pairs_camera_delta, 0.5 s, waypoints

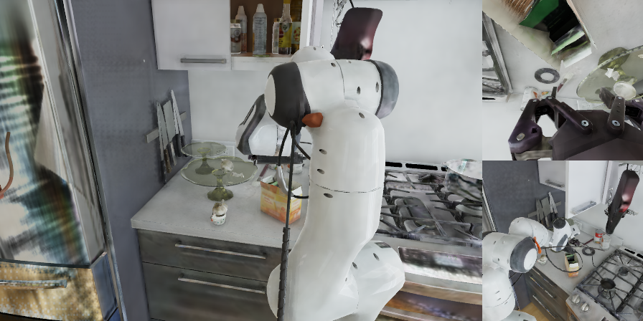R 94 11 1186, -8 54 84, -100 -1 -9, 80. Camera 631, 0 -93 -38

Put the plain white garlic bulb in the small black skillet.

position x=-149 y=-29 z=+33 rotation rx=-17.9 ry=-5.1 rz=-7.0 grip=+1
